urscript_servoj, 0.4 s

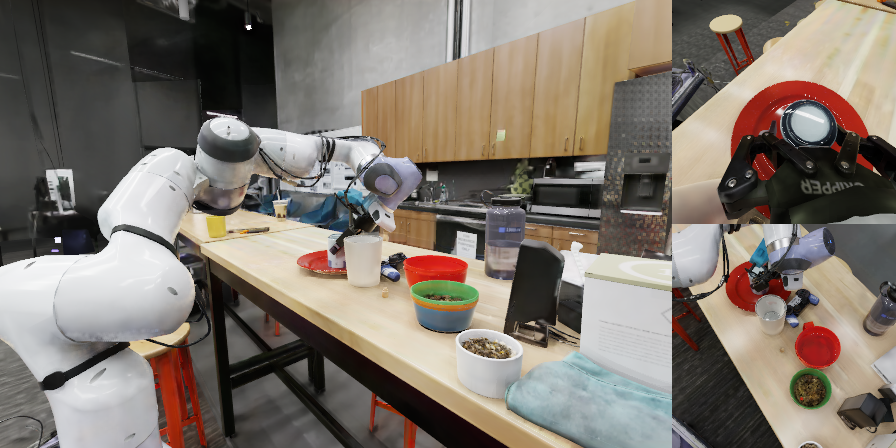R joints -153 -52 115 -76 78 68 46, 658 25 52, -14 69 -71, 98 20 -1, 88. Camera -183 -482 289, 85 51 -16, 51 -86 -4
servoj([-2.6753, -0.9085, 2.0099, -1.3241, 1.3584, 1.1890, 0.7966])
rq_move(1)

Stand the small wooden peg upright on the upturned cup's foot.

servoj([-2.6763, -0.8967, 2.0087, -1.3216, 1.3562, 1.1875, 0.8031])
rq_move(0)
